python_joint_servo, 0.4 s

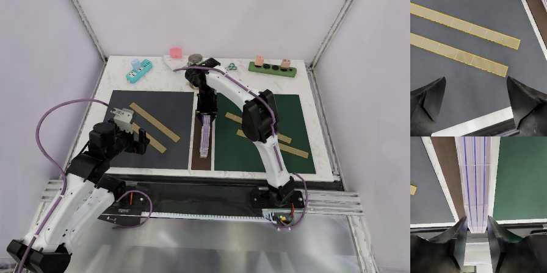R joints 39 129 121 -85 1 44, 296 -32 105, -3 -2 -100, -7 -100 2, 27. L joints -19 25 26 -32 0 1, 204 233 141, 81 -29 -51, -34 -94 0, 84. Camera -199 -35 866, 49 1 -87, 1 -100 -1
right.servo_j([0.673, 2.245, 2.110, -1.480, 0.012, 0.765])
right.gripper.move(0.027)
left.servo_j([-0.332, 0.433, 0.461, -0.552, -0.001, 0.015])
left.gripper.move(0.084)

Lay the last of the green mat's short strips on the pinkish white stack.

right.servo_j([0.681, 2.235, 1.973, -1.339, 0.016, 0.774])
right.gripper.move(0.021)
left.gripper.move(0.085)
